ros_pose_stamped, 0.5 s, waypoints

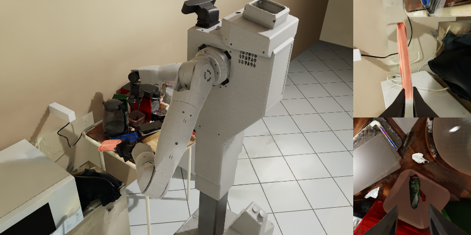R 660 -93 131, -8 15 -98, 86 51 1, 36. L 435 284 161, 91 -5 -40, -40 4 -92, 9. Base. Head -12 65. Camera -685 1224 1337, 50 -65 -56, -79 -61 0
right_pose: {position: {x: 0.6604, y: -0.0934, z: 0.1312}, orientation: {x: -0.493, y: -0.865, z: -0.047, w: 0.075}}
right_gripper: {position: 0.0357}
left_pose: {position: {x: 0.4345, y: 0.2837, z: 0.1606}, orientation: {x: -0.571, y: 0.613, z: -0.394, w: 0.378}}
left_gripper: {position: 0.0094}
base: {forward: 0.0000, left: 0.0000, turn_left: 0.000}
head: {pan: -0.206, tilt: 1.128}

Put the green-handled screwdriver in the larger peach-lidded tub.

right_pose: {position: {x: 0.5656, y: -0.0947, z: 0.1577}, orientation: {x: -0.488, y: -0.868, z: -0.047, w: 0.079}}
right_gripper: {position: 0.0362}
left_pose: {position: {x: 0.4359, y: 0.1638, z: 0.1547}, orientation: {x: -0.529, y: 0.640, z: -0.422, w: 0.364}}
left_gripper: {position: 0.0000}
head: {pan: -0.206, tilt: 1.127}
